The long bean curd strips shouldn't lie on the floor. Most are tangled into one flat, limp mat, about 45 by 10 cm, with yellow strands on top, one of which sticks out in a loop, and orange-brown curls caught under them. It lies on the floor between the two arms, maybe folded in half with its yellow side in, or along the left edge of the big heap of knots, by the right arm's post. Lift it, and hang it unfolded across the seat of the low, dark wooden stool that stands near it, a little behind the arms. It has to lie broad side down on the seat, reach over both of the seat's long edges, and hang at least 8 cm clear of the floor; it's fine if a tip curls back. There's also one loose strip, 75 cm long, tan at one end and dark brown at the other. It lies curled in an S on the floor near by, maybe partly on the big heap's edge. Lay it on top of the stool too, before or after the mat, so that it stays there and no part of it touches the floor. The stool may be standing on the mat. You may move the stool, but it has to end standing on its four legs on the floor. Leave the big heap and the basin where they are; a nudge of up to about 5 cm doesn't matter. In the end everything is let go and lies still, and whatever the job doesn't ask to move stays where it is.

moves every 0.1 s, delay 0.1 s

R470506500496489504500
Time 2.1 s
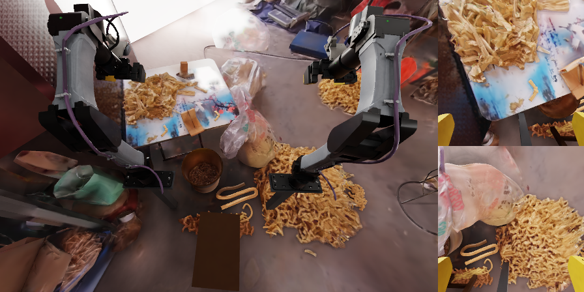C558 R593607383502589545600499498093 L417607387501590544600501495093

R440511500492479507500
R416518497489470511500
R409523491486468513500
R412527482485470514500
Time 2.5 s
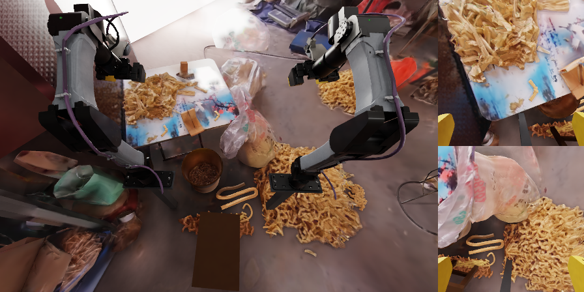C558 R576610385488591540598504521093 L417607387501590544600501495093

R413531476484471513500
R416535469483472512500
R419536467484473512500
R425540461485474510500
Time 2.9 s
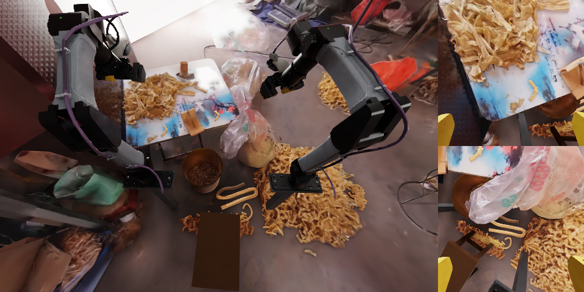C558 R549620378468593518583518552093 L417607387501590544600501495093

R429543457485475509500
R435545452485475507500
R439547450485476506500
R446550446485477504500
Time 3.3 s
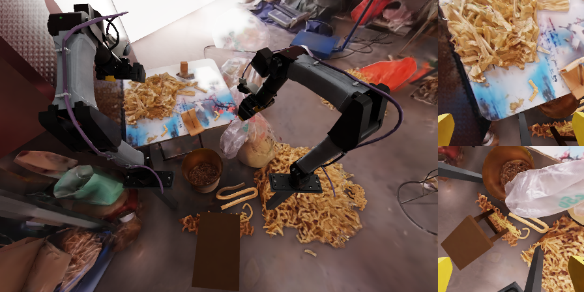C558 R527635364462592494563531571093 L417607387501590544600501495093

R450552443485478503500
R457553441486479502500
R461554440486480501500
R467556439487481500500
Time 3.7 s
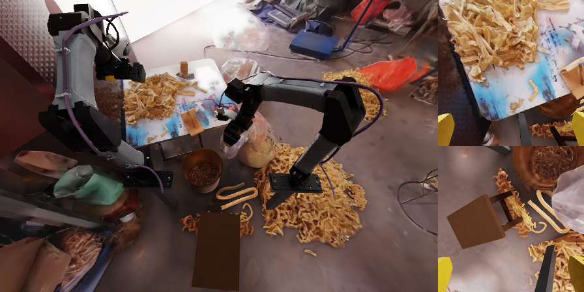C558 R512653346467590472542540581093 L417607387501590544600501495093

R471557439487481499500
R477558438487482499494
R481558438487482498494
R485559439485483498494
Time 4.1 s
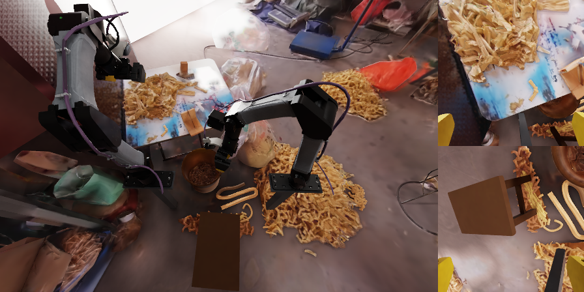C558 R505670330478588458526547584091 L417607387501590544600501495093

R486561440484484498500
R490563446479486499500
R492565450474487500500
R492564463467491503500
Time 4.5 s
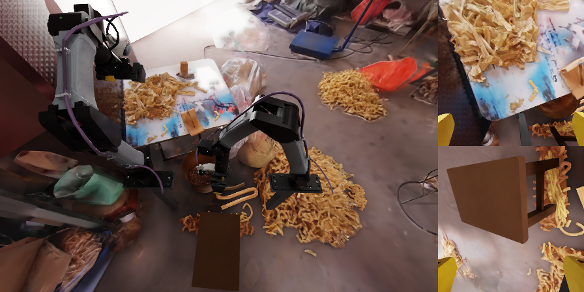C558 R501695310493581442513559580086 L417607387501590544600501495093

R488560473461494507500
R490555480460497509500
R494551485461499509500
R499541486469501506500
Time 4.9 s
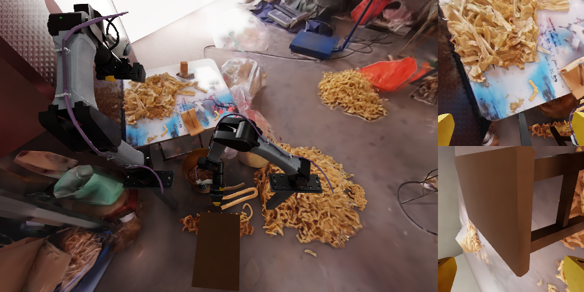C558 R499719303498562422507578562086 L417607387501590544600501495093

R503534483475501502500
R506512484482501499500
R505498489487502497500
R506488492490502495500
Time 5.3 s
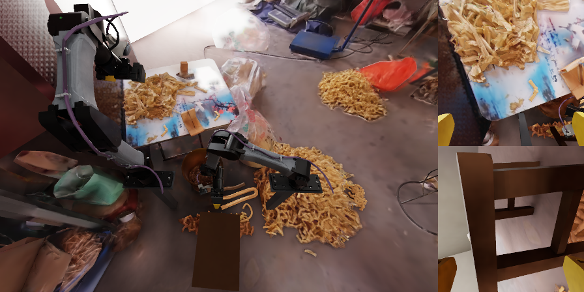C558 R497736301494545411499589545086 L417607387501590544600501495093

R506487493491502495500
R506488493492502494500
R507489493492502494500
R507491494493502494500
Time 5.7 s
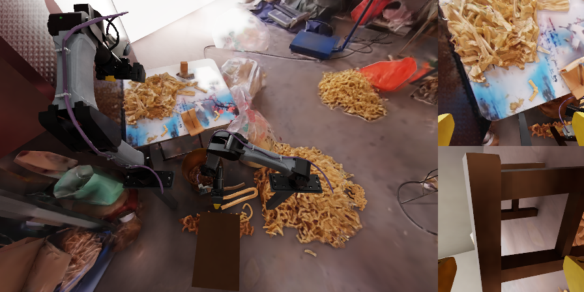C558 R497735301493541409498591542086 L417607387501590544600501495093

R506494496495501494500
R506497497497501495500
R506500498498500496500
R506501498499500497500
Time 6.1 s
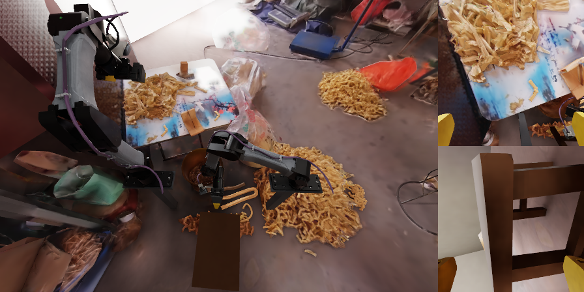C558 R497733300493537407501593537086 L417607387501590544600501495093

R505502499
R502501500
hold
hold
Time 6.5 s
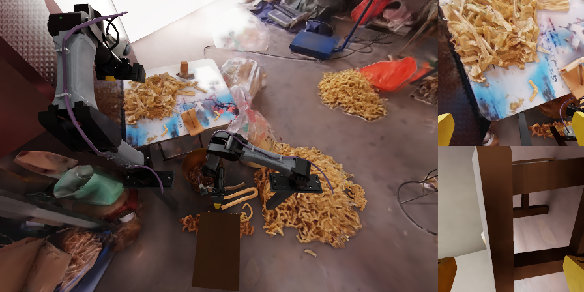C558 R498733299494536407503593536086 L417607387501590544600501495093

R500502489
R499504478
R498505470
R492504468
R484501472502501505500
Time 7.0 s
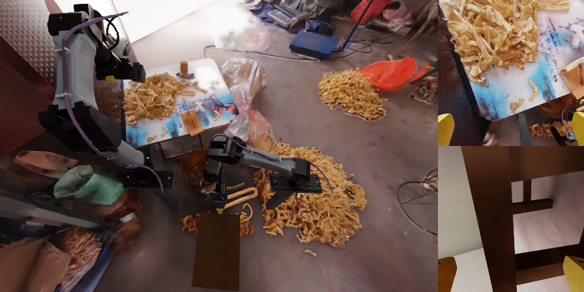C558 R503735292497536407507593536086 L417607387501590544600501495093

R478499476502503506500
R474496477502503508500
R471493476501503509500
R469489484501503510460
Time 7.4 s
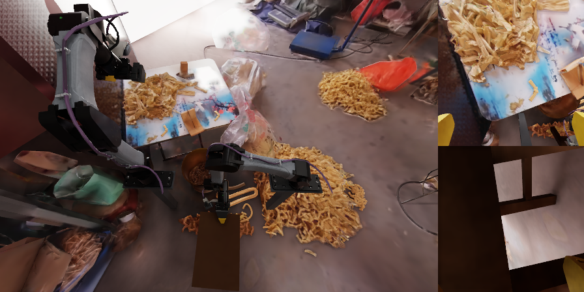C558 R506739283499537407510592537086 L417607387501590544600501495093

R468487493500503510460
R469488499502502510460
R472498502507500512460
R473501503509499513462
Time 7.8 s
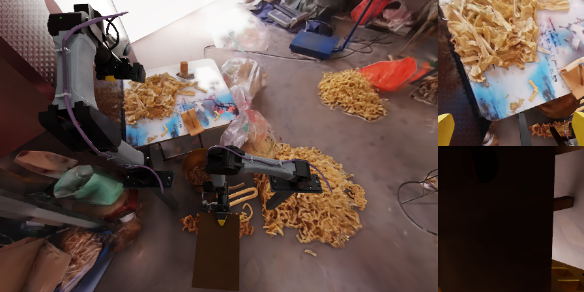C558 R504735279496528404511596528037 L417607387501590544600501495093

R480506504512499506467
R484509505514499502470
R485509505514499502470
R486510505514499502470
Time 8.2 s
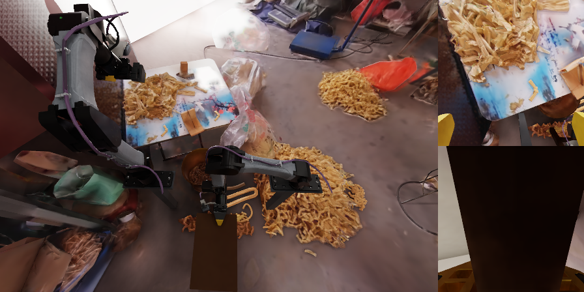C558 R501733279494525403505597525031 L417607387501590544600501495093

R488512507513500503490
R491514509512500503490
R493515509512500504490
R495516508511499504490
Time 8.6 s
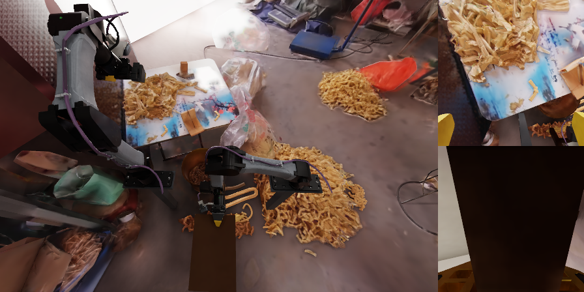C558 R499732278495527404506596527031 L417607387501590544600501495093

R496516508511499504490
R496515507511499504490
R496515507511499503490
R496516507511499504490
R496515507511499503490
R496506498511499503490
R496497490511499503490
R496496481511499504490
R496497478509501503490
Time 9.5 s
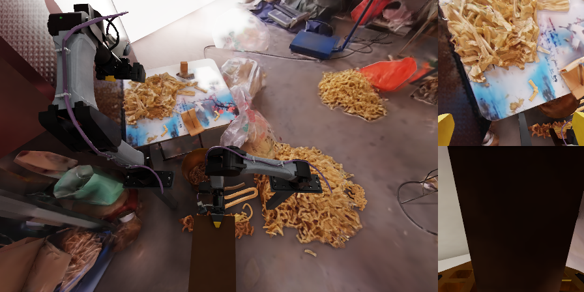C558 R499730275496530405505595530031 L417607387501590544600501495093

R497501475506502502490
R500503473503502500490
R502504471502502498490
R505506467502502497490
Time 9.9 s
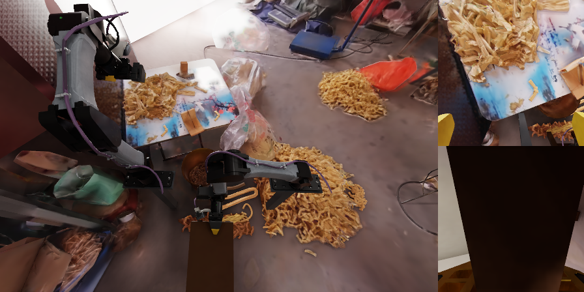C558 R495728268494535406501594535031 L417607387501590544600501495093

R510508461502501496490
R514511456502500496490
R519519460503499496473
R523528465504499495475
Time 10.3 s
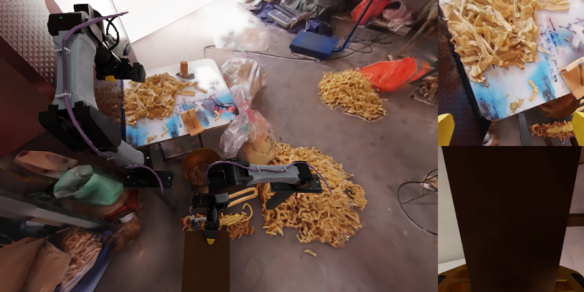C558 R491724258492534406500594534027 L417607387501590544600501495093

R500500500500500500475
R500500500500500500475
R507502507
R509503506
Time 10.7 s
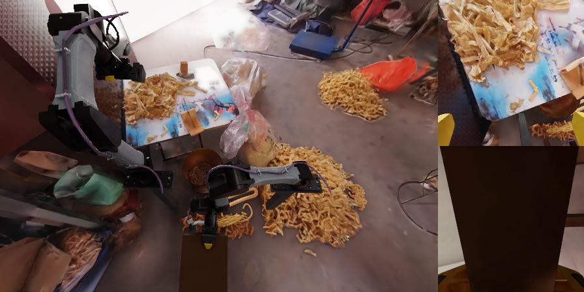C558 R489724255491535407501594535027 L417607387501590544600501495093

R509503506
R509497506496498499519
R510491505492499498519
R511485504489498498516
R524472494481491496500
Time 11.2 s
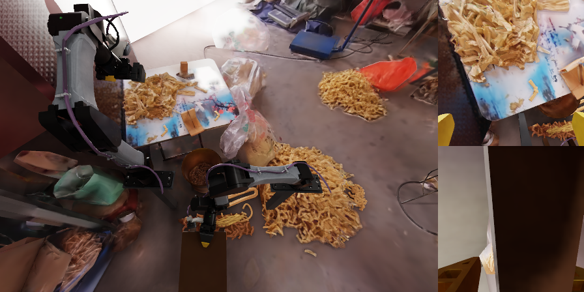C558 R484727259481542411503591542045 L417607387501590544600501495093

R535466484476486495500
R542465480474483494500
R547466476475481495500
R552469473477480496500
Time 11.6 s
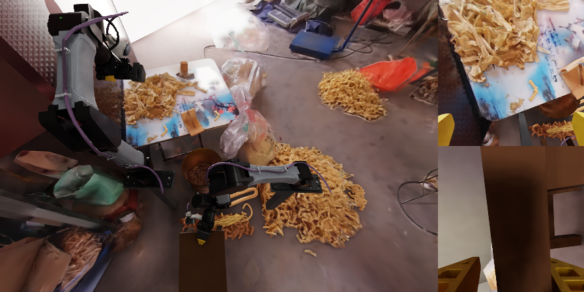C558 R481723260472538412506592538045 L417607387501590544600501495093

R561475468479478495500
R567481465482477495500
R569485464484477495500
R565490471486477495500
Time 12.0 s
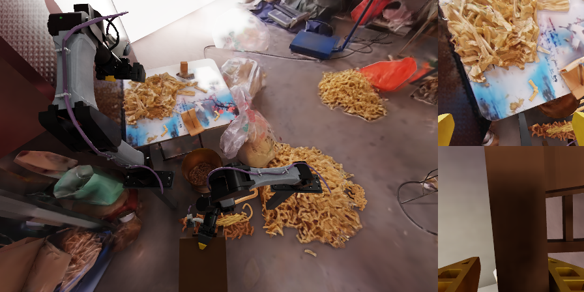C558 R483718254470530409505595530045 L417607387501590544600501495093

R567493472488477495500
R569496472489477495500
R573498469490477495500
R570499473490476494500
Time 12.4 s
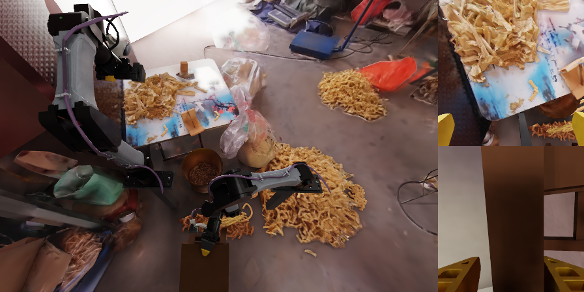C558 R486715248469527409504596527045 L417607387501590544600501495093

R572504474492476493500
R571508477494476493500
R569510482495477492500
R567517486497476492500
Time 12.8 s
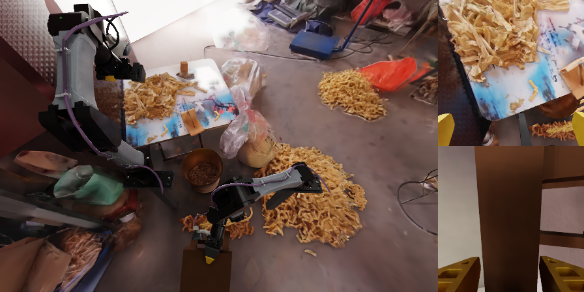C558 R491714242469524408502597525045 L417607387501590544600501495093

R563522490499477491500
R562526493500477491500
R560524494500477491500
R559524494500477491500
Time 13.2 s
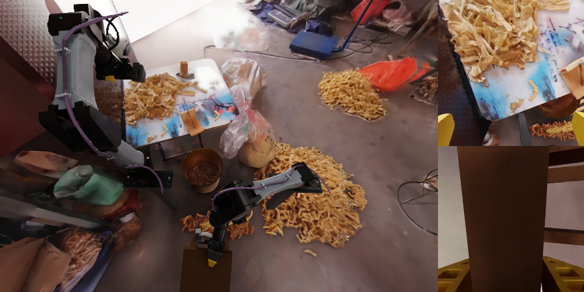C558 R492715240470525408502597526045 L417607387501590544600501495093

R558523494500477491500
R557524494500477492500
R557524494500477492500
R556524493500477492500
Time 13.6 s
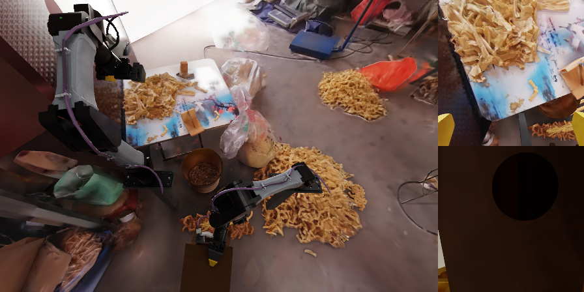C558 R494718241470529409504596529045 L417607387501590544600501495093

R555521493499477492500
R555520493498477491500
R555519493498478491500
R556519493497478490500
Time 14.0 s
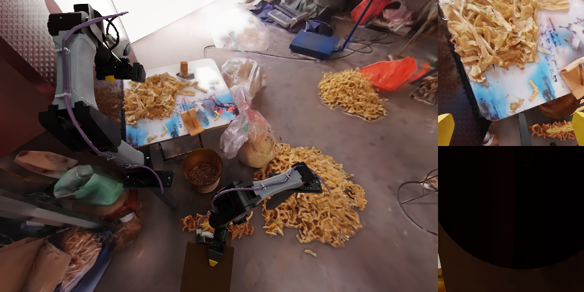C558 R493719241470530409503595531045 L417607387501590544600501495093

R556519493497478490500
R556519493497478490500
R554516493497478490500
R550508491496478490500
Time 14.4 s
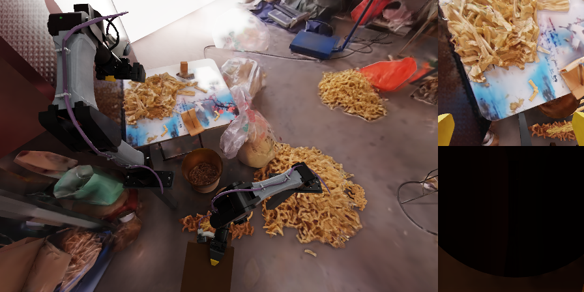C558 R496723241471533410503594533045 L417607387501590544600501495093

R543499490494479492500
R537491490492480494500
R532485490490481495500
R530484491490482495500
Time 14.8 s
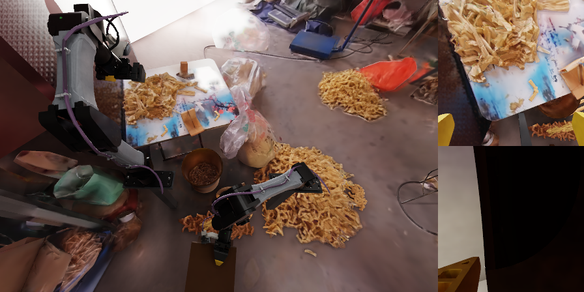C558 R500728241475537411506593537045 L417607387501590544600501495093

R530485491490482495500
R528485492490483495500
R524485492491485496500
R520487493492487497500
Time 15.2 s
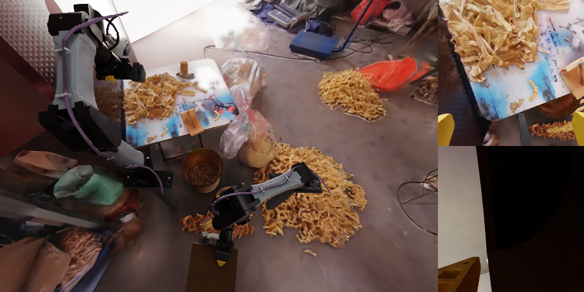C558 R503727240480536409506593535045 L417607387501590544600501495093

R517488494493489498500
R514490495494490498500
R510491496495492499500
R508493497496494499500
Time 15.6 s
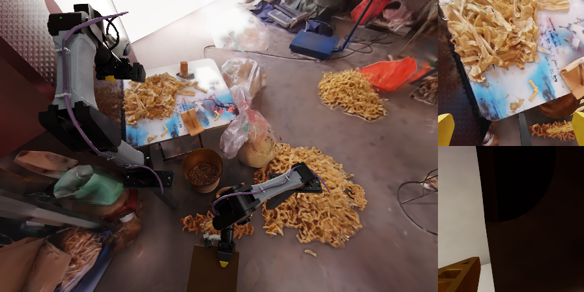C558 R505726240486533407506594532045 L417607387501590544600501495093

R504495498497496500500
R501496499
R500497499
R499498499
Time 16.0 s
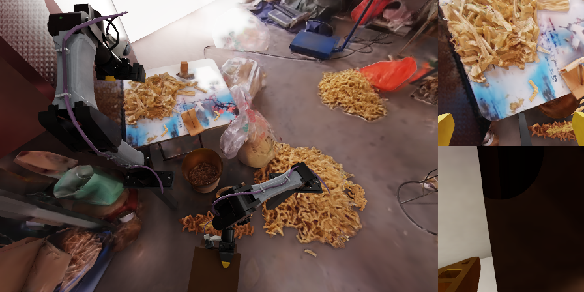C558 R508724239490530405506595530045 L417607387501590544600501495093

R499498500
R498499500
R498499500
R500505508
R501512515
R504518522498501501500
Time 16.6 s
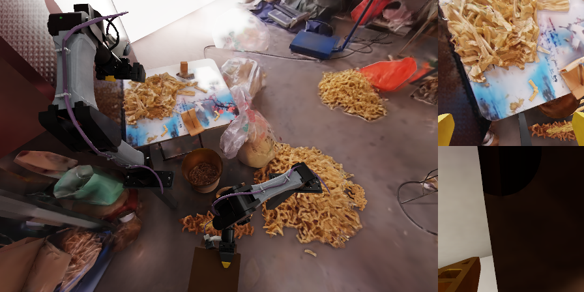C558 R508724239492529405505596529045 L417607387501590544600501495093

R506524526
R507526527499501501500
R506523525
R505515516
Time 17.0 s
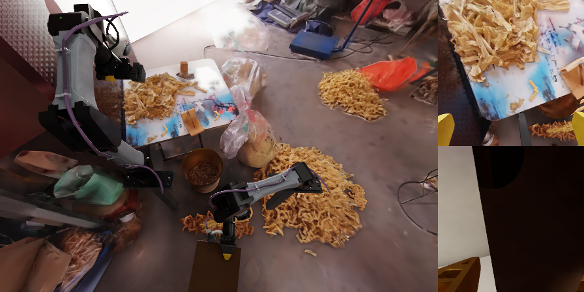C558 R509729245491528404506596527045 L417607387501590544600501495093

R506513514499500502500
R506512513
R505513514
R505514514
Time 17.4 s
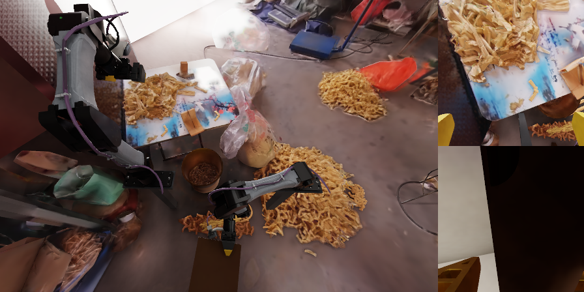C558 R510733249492525404505597525045 L417607387501590544600501495093

R506513512
R505513512500502500500
R506513512
R505512511501502500514
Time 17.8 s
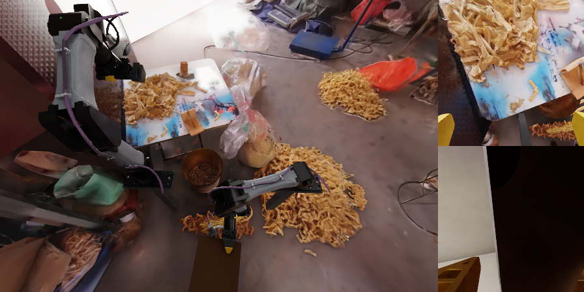C558 R511734251492525403504597524045 L417607387501590544600501495093

R504510509501502500514
R503509508502501500523
R502511509503503499516
R501513508504504499521
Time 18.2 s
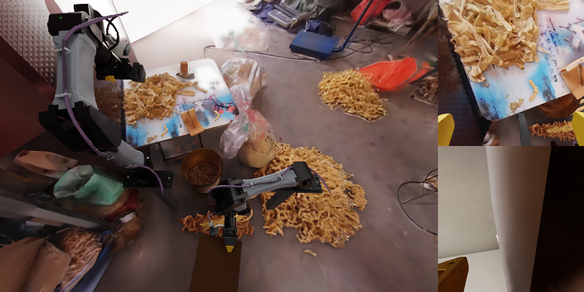C558 R512734252494521403502598521069 L417607387501590544600501495093

R500514508505505498513
R500515508505505498507
R499515508505505498500
R499515508505506498500
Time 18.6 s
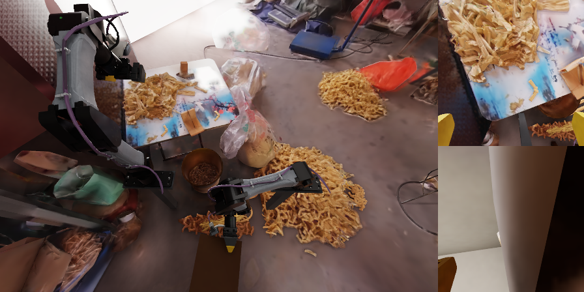C558 R513734253495520402501598520086 L417607387501590544600501495093

R499515507505506498500
R500514506505505497500
R499513505505505497500
R499510504504504497500
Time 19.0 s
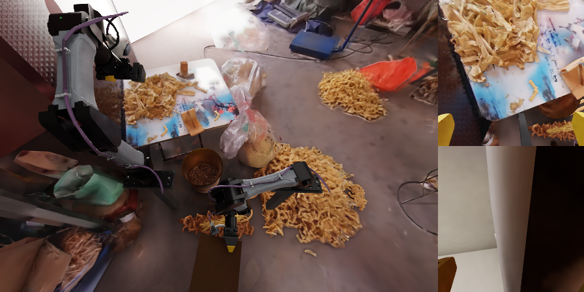C558 R513735253494522403500598522086 L417607387501590544600501495093

R498506503502503498500
R497503502
R497500501
R498499500
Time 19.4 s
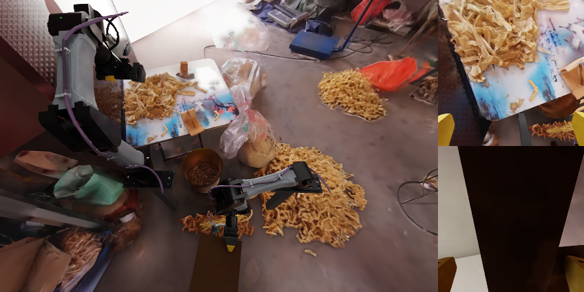C558 R513738254492525403504597525086 L417607387501590544600501495093

R498498500
R498498500
R498498500
R499498499
R499498499
R499498499
R499498499
R499498499
R499498499
R499498499
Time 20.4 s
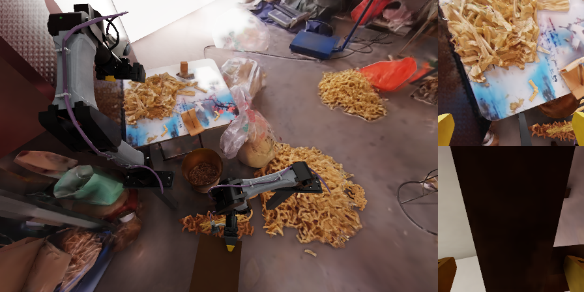C558 R513738254492525404505597525086 L417607387501590544600501495093

R499498499
hold
hold
hold
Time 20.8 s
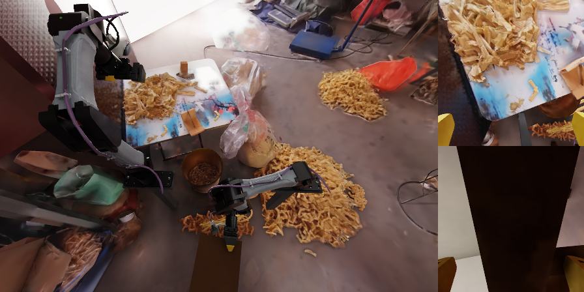C558 R513738254491525404504597525086 L417607387501590544600501495093

hold
R500499511503500500500
R501498522506500500500
R500497529509500501500
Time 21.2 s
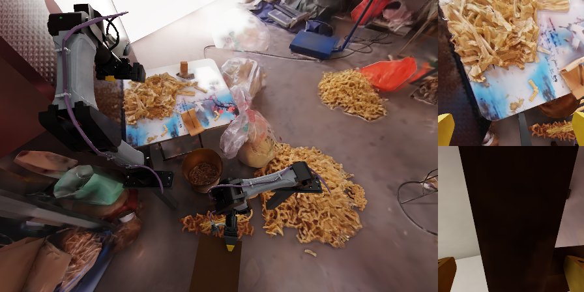C558 R513738254491525404504597525086 L417607387501590544600501495093

R499494531510498502500
R501494527510496502500
R506496526511496500500
R516501529518494500500
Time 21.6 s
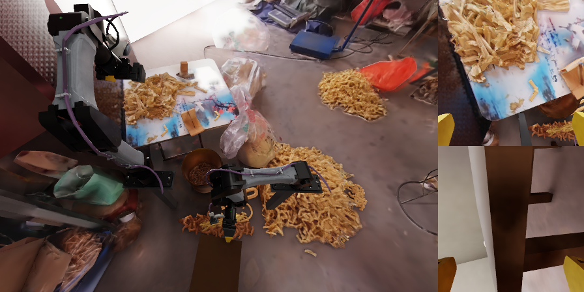C558 R511736265488535407503594535086 L417607387501590544600501495093

R523504532524492501500
R529506529531487505500
R532508526535483508500
R536511523537479509500
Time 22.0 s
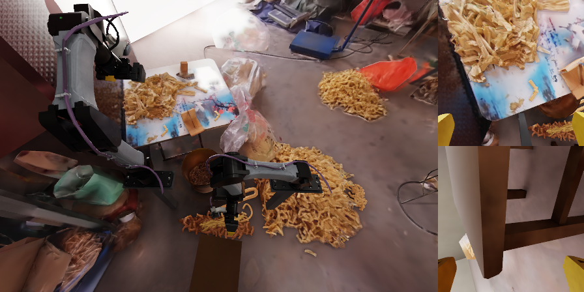C558 R514737274490554417497583555086 L417607387501590544600501495093

R538514522538476509500
R538518520536472510500
R535521521534470512500
R532525521529467515493
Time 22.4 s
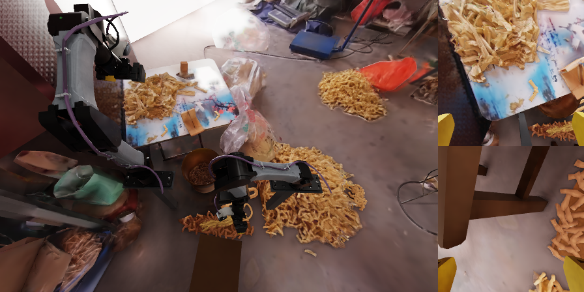C558 R522740278496577436478562576086 L417607387501590544600501495093

R530527521526465517493
R530531519522462518491
R533536519521461517495
R534536519520459516493
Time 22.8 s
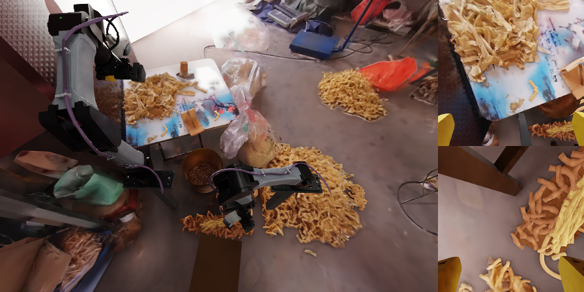C558 R530749282498591459441532574076 L417607387501590544600501495093

R531534519520459515495
R527533518519458515492
R524533517519458514494
R519536515519458512493
